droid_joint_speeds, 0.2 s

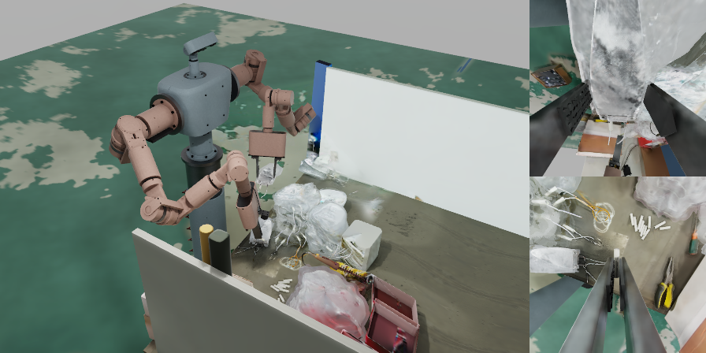R joints -32 66 54 -96 54 115 17, 483 -268 177, 19 10 -98, 46 -89 -1, 5. L joints 17 101 126 92 -57 -127 -13, 327 18 213, 14 -28 -95, 89 45 0, 60. Camera 1207 -1304 1294, -46 69 -56, 83 56 0

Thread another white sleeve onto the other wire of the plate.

[0.09, -0.21, 0.23, -0.17, 0.92, 0.02, -1.08, 0.99, 0.00, 0.00, 0.00, 0.00, 0.00, 0.00, 0.00, 0.75]
